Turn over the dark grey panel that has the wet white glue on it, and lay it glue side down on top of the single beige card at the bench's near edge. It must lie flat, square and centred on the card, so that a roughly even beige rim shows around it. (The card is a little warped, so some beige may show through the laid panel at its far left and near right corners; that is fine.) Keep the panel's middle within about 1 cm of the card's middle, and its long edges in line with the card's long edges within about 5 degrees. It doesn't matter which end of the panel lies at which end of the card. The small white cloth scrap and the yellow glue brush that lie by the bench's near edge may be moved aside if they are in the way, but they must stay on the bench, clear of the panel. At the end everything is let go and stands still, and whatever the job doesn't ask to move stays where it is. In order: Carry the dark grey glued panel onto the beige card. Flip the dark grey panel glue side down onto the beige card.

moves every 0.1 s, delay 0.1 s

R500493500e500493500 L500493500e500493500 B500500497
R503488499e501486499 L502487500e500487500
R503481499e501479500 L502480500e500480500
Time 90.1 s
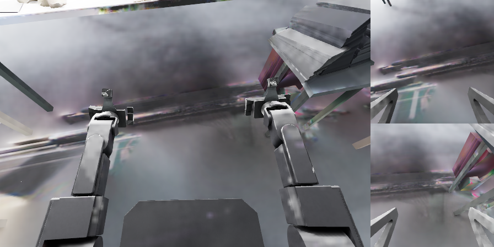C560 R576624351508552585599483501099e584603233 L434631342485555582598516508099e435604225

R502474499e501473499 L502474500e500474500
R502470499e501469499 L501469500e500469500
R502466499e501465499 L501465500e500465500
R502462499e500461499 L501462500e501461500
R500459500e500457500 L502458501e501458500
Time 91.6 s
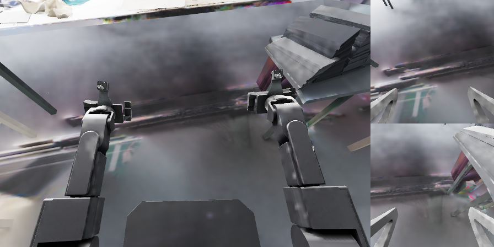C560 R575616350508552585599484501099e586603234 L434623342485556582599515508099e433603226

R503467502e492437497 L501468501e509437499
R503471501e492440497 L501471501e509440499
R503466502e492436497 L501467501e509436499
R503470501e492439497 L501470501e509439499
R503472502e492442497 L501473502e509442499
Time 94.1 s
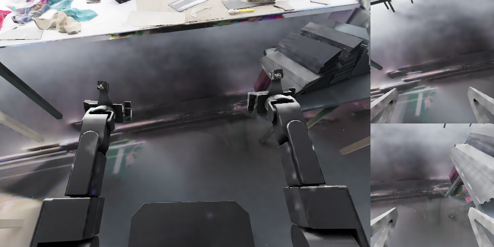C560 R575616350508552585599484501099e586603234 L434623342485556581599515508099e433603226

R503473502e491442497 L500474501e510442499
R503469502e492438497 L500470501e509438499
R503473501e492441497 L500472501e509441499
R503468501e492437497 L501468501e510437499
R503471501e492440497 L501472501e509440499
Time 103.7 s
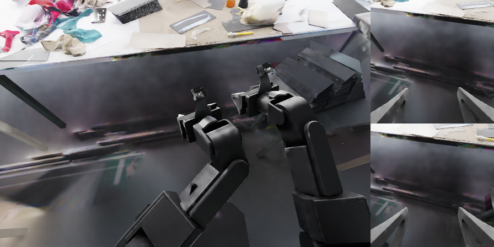C560 R548602339464552577590500543070e590602232 L506602319463553577590500543069e476604236

B519492503
B519492504
B519492504
B518492504
B518492504
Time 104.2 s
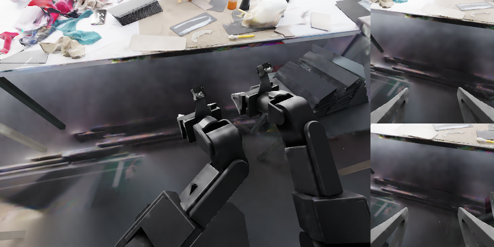C560 R548602339464552577590500543070e590602231 L506602319463553577590500543069e476604236

B518492503
B519492503
B519492504
B519492504
B519492504
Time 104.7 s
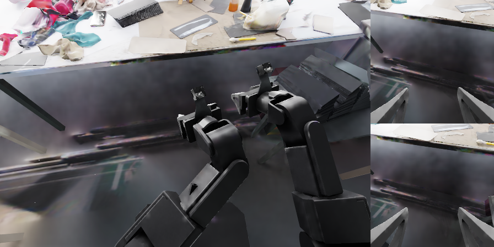C560 R548602339464552577590500543070e590602231 L506602319463553577590500543069e476604236

B519492504
B519492503
B519492503
B519492504
B519492504
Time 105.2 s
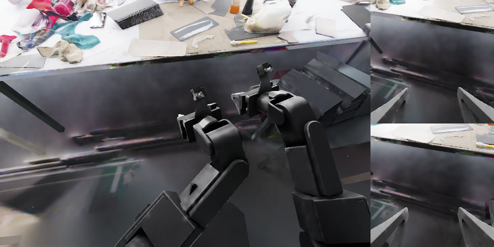C560 R548602339464552577590500543070e590602232 L506602319463553577590500543069e476604236

B519492504
B519492504
B519492503
B519492503
B519492504
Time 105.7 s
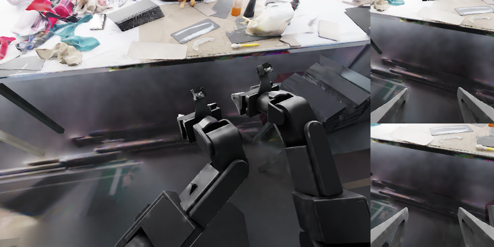C560 R548602339464552577590500543070e590602232 L506602319463553577590500543069e476604236

B519492504
B519492504
B519492504
B518492503
B518492503
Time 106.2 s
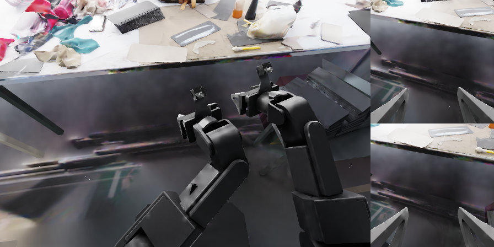C560 R548602339464552577590500543070e590602232 L506602319463553577590500543069e476604236

B518492504
B519492504
B519492504
B519492504
B519492503
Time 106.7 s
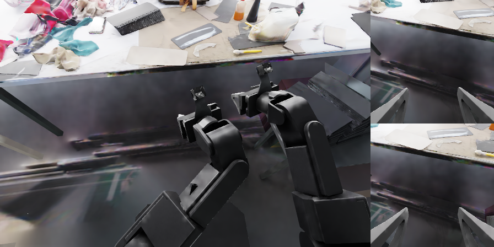C560 R548602339464552577590500543070e590602231 L506602319463553577590500543069e476604236

B519492503
B519492504
B519492504
B519492504
B519492504
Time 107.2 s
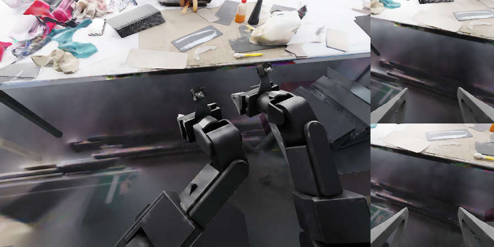C560 R548602339464552577590500543070e590602231 L506602319463553577590500543069e476604236

B519492503
B518492503
B518492504
B518492504
B519492504
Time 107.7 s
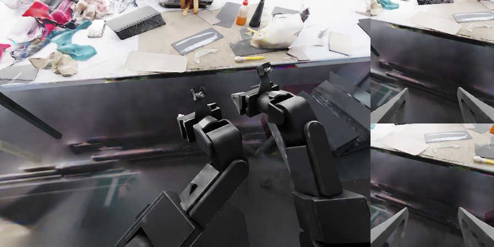C560 R548602339464552577590500543070e590602232 L506602319463553577590500543069e476604236

B519492504
B519492503
B519492503
B519492504
B519492504
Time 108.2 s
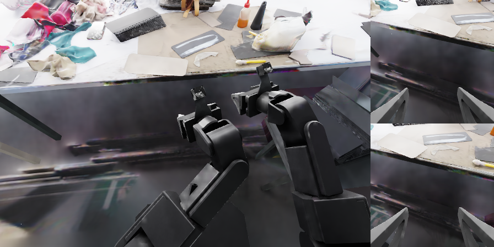C560 R548602339464552577590500543070e590602232 L506602319463553577590500543069e476604236

B519491504
B519491504
B519491504
B519492503
B519492503
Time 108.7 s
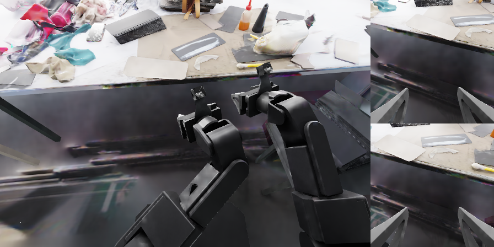C560 R548602339464552577590500543070e590602231 L506602319463553577590500543069e476604236

B518492503
B518492504
B518492504
B519492504
B519492504
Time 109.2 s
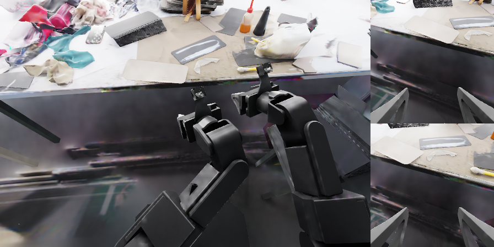C560 R548602339464552577590500543070e590602232 L506602319463553577590500543069e476604236

B519492504
B519492503
B519492503
B519492503
B519492504
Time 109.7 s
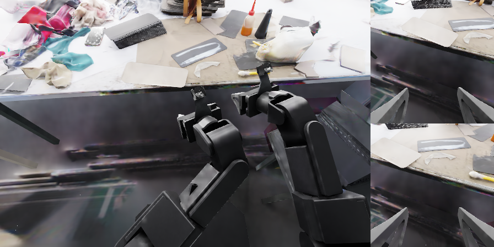C560 R548602339464552577590500543070e590602232 L506602319463553577590500543069e476604236

B518492504
B518492504
B518492503
B519492503
B519492504
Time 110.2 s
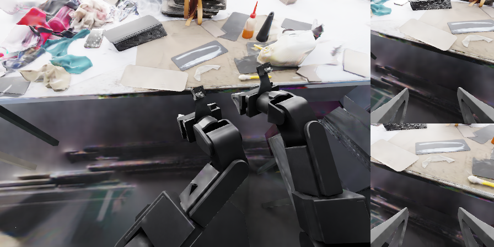C560 R548602339464552577590500543070e590602232 L506602319463553577590500543069e476604236

B519492504
B519492504
B519492504
B519492503
B519492503
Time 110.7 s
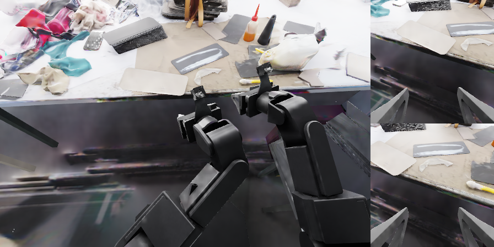C560 R548602339464552577590500543070e590602232 L506602319463553577590500543069e476604236

B518492504
B518492504
B518492504
B519492504
B519492504
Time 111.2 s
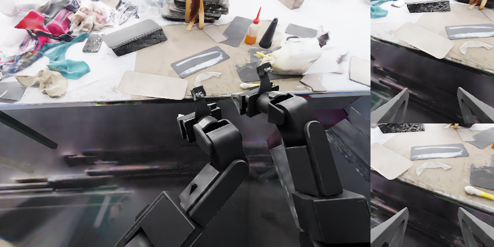C560 R548602339464552577590500543070e590602232 L506602319463553577590500543069e476604236

B519492503
B519491503
B519491503
B519491504
B519492504
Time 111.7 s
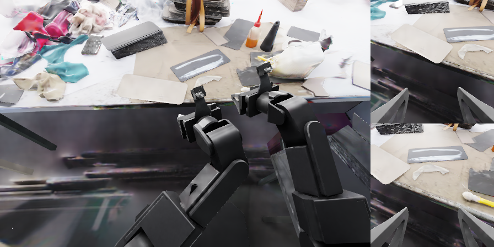C560 R548602339464552577590500543070e590602232 L506602319463553577590500543069e476604236

B518492504
B518492504
B518492504
B518492503
B519492503
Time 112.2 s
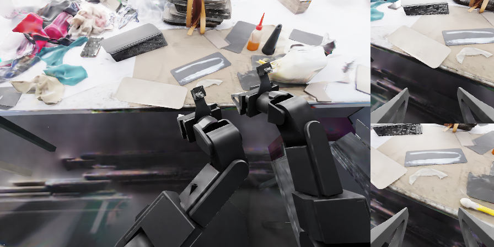C560 R548602339464552577590500543070e590602232 L506602319463553577590500543069e476604236

B519492504
B519492504
B519492504
B519492504
B519492503
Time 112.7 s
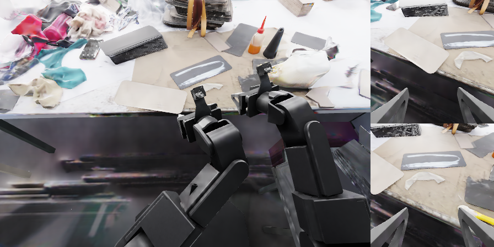C560 R548602339464552577590500543070e590602231 L506602319463553577590500543069e476604236

B518492503
B518492504
B518492504
B518492504
B519492503
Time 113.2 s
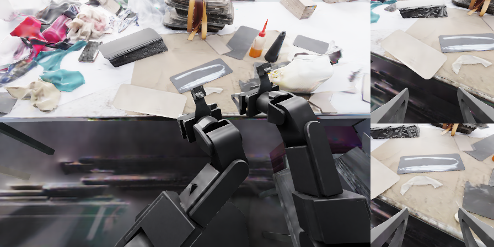C560 R548602339464552577590500543070e590602232 L506602319463553577590500543069e476604236

B519492503
B519492504
B519492504
B519492504
B519492504
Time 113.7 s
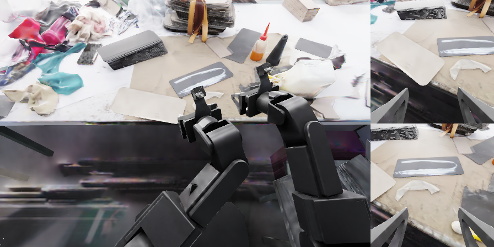C560 R548602339464552577590500543070e590602232 L506602319463553577590500543069e476604236

B519491503
B518491504
B518491504
B518492504
B518492503
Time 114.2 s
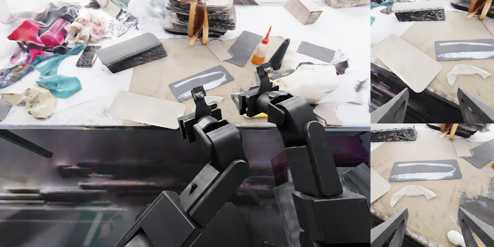C560 R548602339464552577590500543070e590602232 L506602319463553577590500543069e476604236

B519492503
B519492503
B519492504
B519492504
B519492504
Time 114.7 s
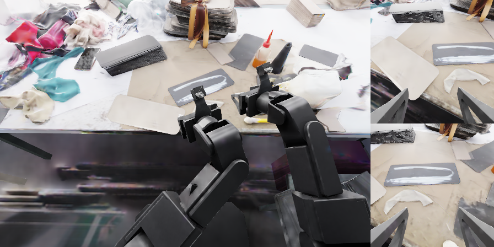C560 R548602339464552577590500543070e590602232 L506602319463553577590500543069e476604236

B519492504
B518492504
B518492504
B518492503
B518492503
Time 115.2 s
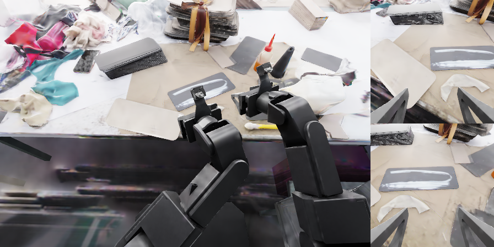C560 R548602339464552577590500543070e590602231 L506602319463553577590500543069e476604236

B519492504
B514493503
B509495502
B505497501
hold
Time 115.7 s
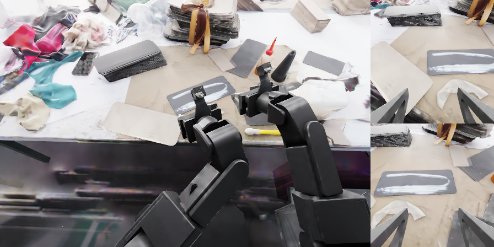C560 R548602339464552577590500543070e590602232 L506602319463553577590500543069e476604236

hold
hold
R499504510497499499500 L497505508498500498500
R499509521493498499500 L494511516495500496500
R499513532491498498500 L487513526493499496500
R500515536490499497500 L485514530492499495500e480492537
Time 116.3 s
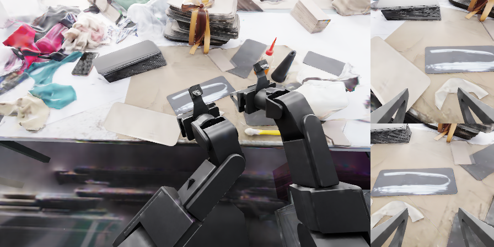C560 R548604343463557573590501544070e590601237 L505606322467559574591498542069e475604239

R500517529490499498500 L487511525494499497500e480491534
R499517529490499499500 L486510527495500499500
R498518531489499498500 L492516524492501495500
R497515530491499498500 L489513523493499496500
R495514530491499499500 L485511526494498496500
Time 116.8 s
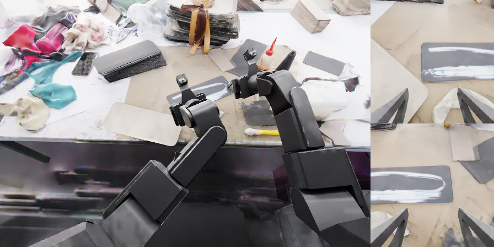C560 R548612360466571562589503545070e588595257 L499614335474573564590494543069e467600254

R495520530488499498500 L486514528492499495500e485487529
R496517528489499499500 L485513524493499497500e484486528
R496515526491499499500 L482510525496499500500
R496518521492499499500 L492514518495500498500
R495518518492499499500 L492516514495499498500
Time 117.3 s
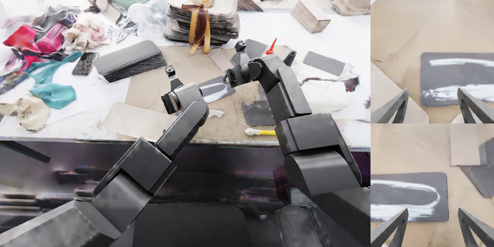C560 R547619372468580551589507545070e586588272 L494621346480580556589492544069e461596263

R495514515494499499500 L494511512496499498500
R497509510496499499500 L497504510497499498500e495491513
R497509506497500499500 L500504507e495492512
R496509505 L499502507
R494508504 L497507503
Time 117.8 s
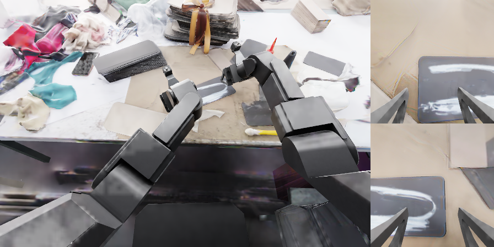C560 R547625377469584545589509545070e583583280 L492626350483584552588490546069e461594267

R495506504 L498509501
R496505504 L498508502
R496505504499499500500 L499508502e496495505
R495505504 L499507501e495495506
R496502503 L497500504
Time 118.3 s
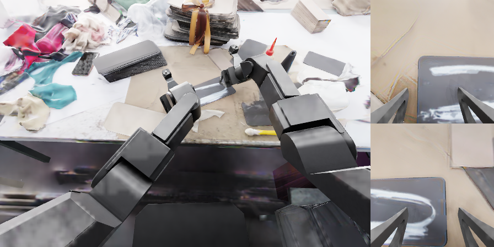C560 R546628379469584545589509545070e582581282 L492630351483585551588490546069e460593268

R496499502 L498498503
R496498501
R496497502
R496497502
R496497502 L501498501
R496497501 L500498501
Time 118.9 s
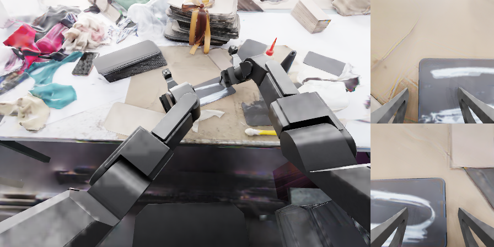C560 R546629379469584544589509545070e582580283 L491630352482584551589491545069e460593269

R498498500
R499499500
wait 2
R500501499 L501501499
R500506499 L502504498
R500510498 L503508497
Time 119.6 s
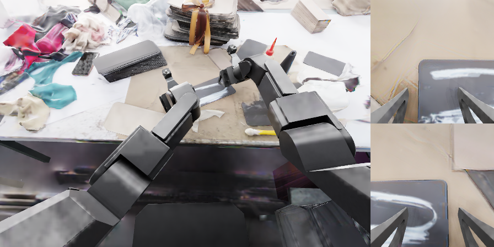C560 R545629380468584545589509546070e582580283 L491630352482583552589491546069e459593269

R500512496 L505510495
R500510496 L505512493e501499499
R499510496 L506513492497499498500e501500499
R499510496 L506508492497501499500
R499509496 L504507492497501500500
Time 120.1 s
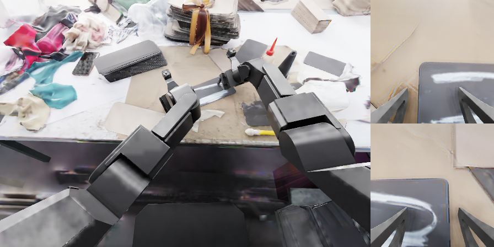C560 R545633379469584545589509546070e581580283 L491632353481582554588490547070e459592269

R497507495 L506506493497501500500
R495508493 L509506495497501499500
R491506493 L511506496497501499500
R488504492 L514505497497501499500
R487504490 L516504498
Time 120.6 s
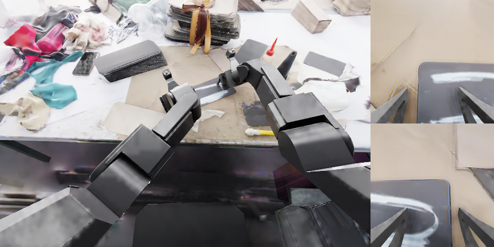C560 R544633379469583545589509545070e581581283 L491632353480583553588491547070e460591271

R488506490 L516502498e507493508
R490506491 L516499498e505492509
R490505491 L516499498498502500500
R490505491 L512498498
R490507492 L512499497
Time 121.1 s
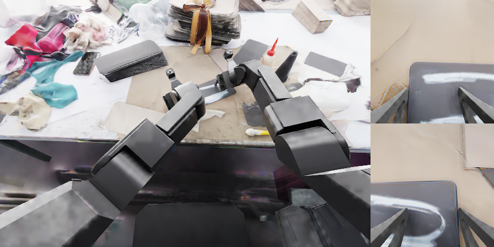C560 R542633378470584546589508544070e580582282 L494632354480584551588492548070e461589273

R490508493 L512499497
R490509493 L512499497
R500500500500500500500 L500500500500500500500
hold
hold
R500502499 L502500499
R500502499 L503500499
R500502498 L503500499
R500502498 L503500499
R500502498
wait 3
R498500499 L503500500
R497500498 L504501501
R495500497 L506500501
R492500497 L508501501
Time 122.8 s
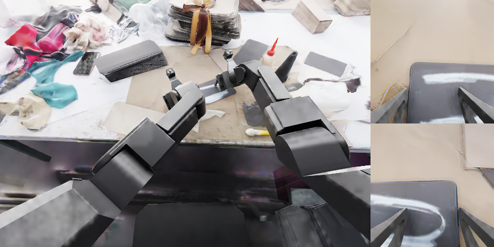C560 R542633378470583546589508544071e580582282 L494632354479583551588493548070e461589274

R492500497 L508500500
R493500496 L507500499e502496503
R493500496 L507500499e501497503
R493500496 L507500499
R493500496 L507500498
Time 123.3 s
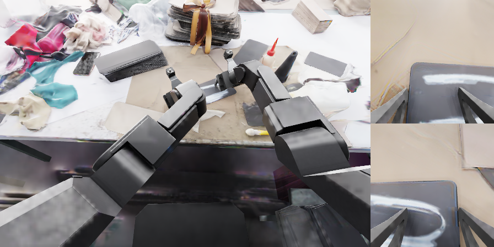C560 R542633378471584547590507543071e579582282 L494632355479583551587492549070e462588275

R493500496 L507500498
R493500497 L507500498
R493500497 L507500498
R493497497 L507497498
R492494497 L507494498
R492489497 L508489499
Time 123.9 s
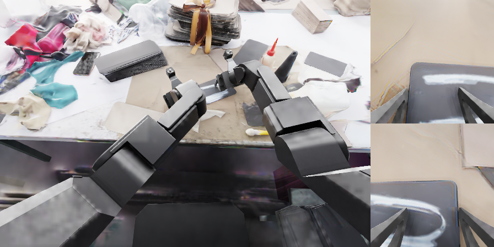C560 R542633378471584546590507543071e579583282 L493632355478584550587493549070e461588275

R492485499 L508486500
R492482501 L509482502
R492481502 L509477504503502499500
R493482501 L509475505503502499500
R493483500 L510476505503502499500
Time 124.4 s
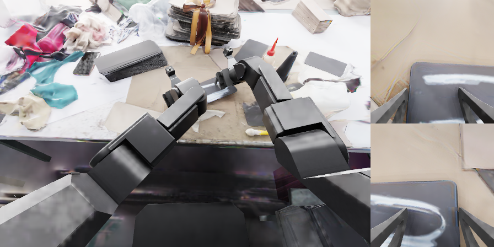C560 R542628377472584546590506544071e579583281 L493629354478585547587495550070e460586277

R494488500 L510481504503502498500
R494493500 L510486503503503498500
R494496499 L511489502503503498500
R494496499 L511490502503502498500
R494496499 L511490501502502498500
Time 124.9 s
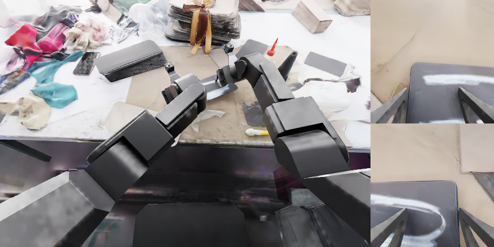C560 R542626378472584546590506544071e580583281 L493626355477585548587495550070e459585278

R494496499 L512491500502502498500
R494497499 L511491501502502498500
R494497499 L511492500502502498500
R495497499 L511492500502502498500
R494497499 L511492500502502498500 B497503499
R494497498 L511492500502502498500 B495507498
R494497498 L511492500 B492511497
R494498498 L511493500 B490515496
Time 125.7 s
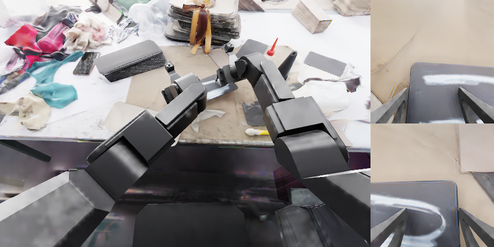C560 R542625378471584546590507543071e579584280 L493626355478584549587494550070e459585278

R494498498 L511493500 B489517496
R494498498 L511493500 B489518496
R494498498 L511493500 B489518496
R494498498 L511493500 B489518496
R494498498 L511493500 B489517496
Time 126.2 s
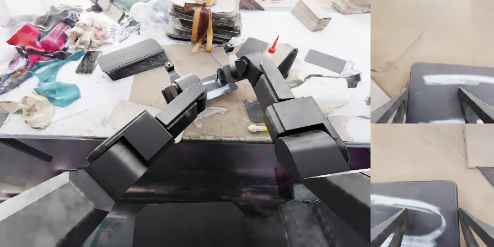C560 R542625378471584547590507543071e580584281 L493626355478584549587494550070e459585278

R494498498 L511493500 B489517496
R494498499 L511493500 B489517496
R494498498 L511493500 B489518496
R494498498 L511493500 B488518496
R494498498 L511493500 B488518496
